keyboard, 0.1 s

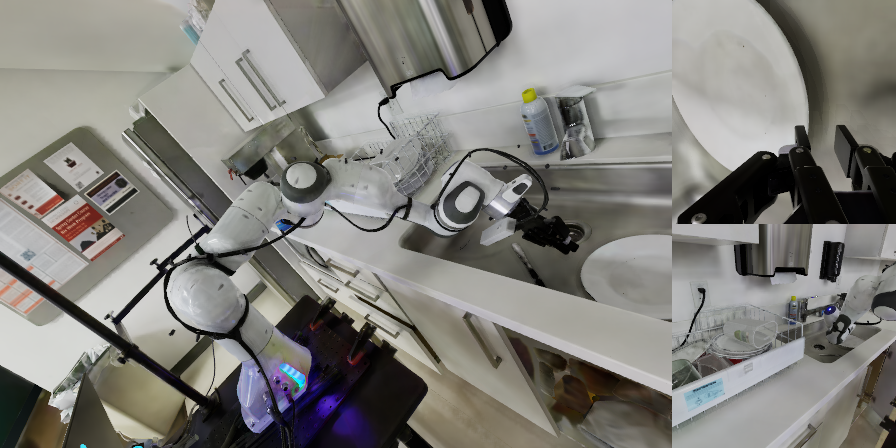R 228 700 660, 42 79 -45, -40 60 69, 26. Camera 615, -28 43 86, 84 55 0

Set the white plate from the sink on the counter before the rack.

> a1 s3 k1
